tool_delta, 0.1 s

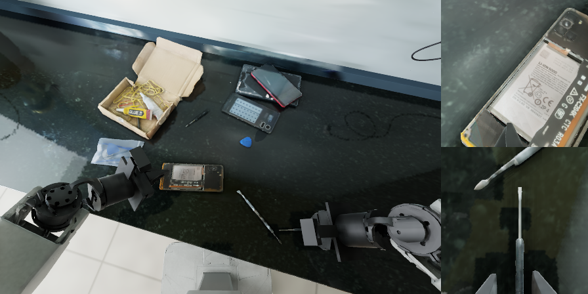R 202 503 -2, -42 91 -2, -3 1 100, 22. L -138 491 130, 65 62 44, 57 -1 -82, 0. Camera 524, 0 93 38, 100 0 0

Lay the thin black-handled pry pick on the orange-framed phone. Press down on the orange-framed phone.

R500502508499501500501 L494501502500500499500
